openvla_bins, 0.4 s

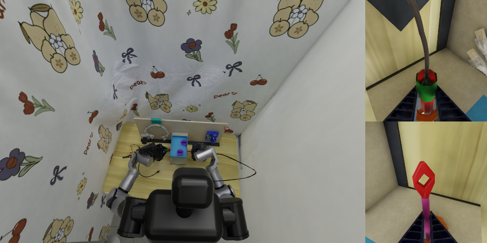R 71 227 1404, -17 10 98, -7 99 -11, 9. L -128 219 1416, 41 -6 91, 5 -100 -8, 26. Camera 1413, 2 -52 -85

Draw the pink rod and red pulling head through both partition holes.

128 129 128 127 128 129 0 128 128 127 128 128 128 108
